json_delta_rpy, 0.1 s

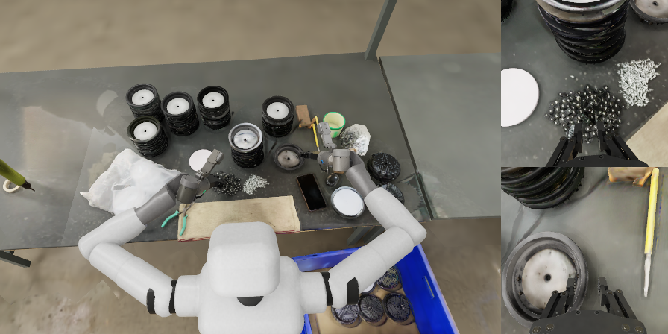R 598 -265 44, 59 32 -74, 19 -95 -26, 30. L 464 108 97, 54 -35 -77, -54 -84 0, 19. Camera -116 -9 1202, 49 -1 -87, -4 -100 -2

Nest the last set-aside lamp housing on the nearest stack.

{"right": {"position": {"x": 2.1, "y": 1.2, "z": -3.0}}, "left": {"grip": 0.28}}
